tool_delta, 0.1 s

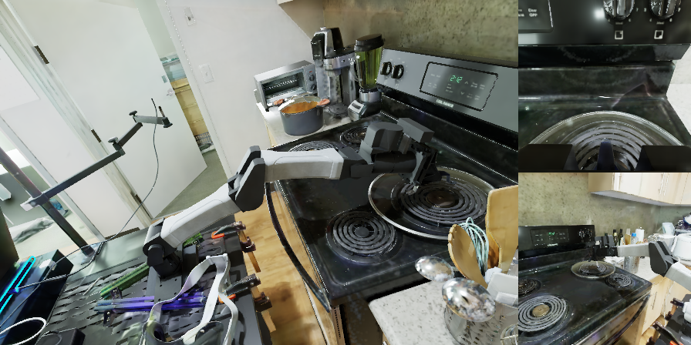R 346 475 549, 94 31 11, 12 0 -99, 16. Camera 544, -14 53 84, 97 25 0

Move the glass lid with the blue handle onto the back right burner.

R503500513501512499484
